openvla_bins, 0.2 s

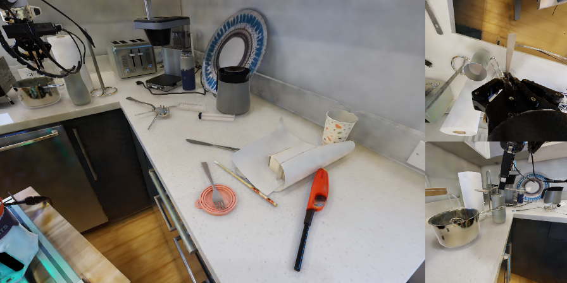R -704 -310 847, -16 70 70, -72 40 -56, 8. Camera 410, -2 -83 -56

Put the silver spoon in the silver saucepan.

110 123 142 128 116 120 1
